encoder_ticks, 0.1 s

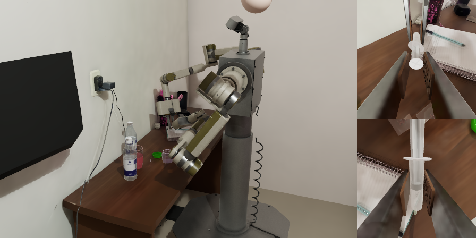R joints -13 63 -83 -81 -81 94, 449 -176 99, -27 22 -94, 64 77 0, 17. L joints 56 85 -101 15 63 -64, 387 -124 125, 64 -54 -55, -64 -76 0, 18. Camera -335 1655 878, 35 -87 -34, -93 -37 0
1895,2769,1105,1126,1127,3117,17,2682,3014,904,2214,2762,1322,18

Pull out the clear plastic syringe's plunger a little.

1895,2769,1105,1126,1127,3116,4,2685,3009,893,2216,2768,1324,36
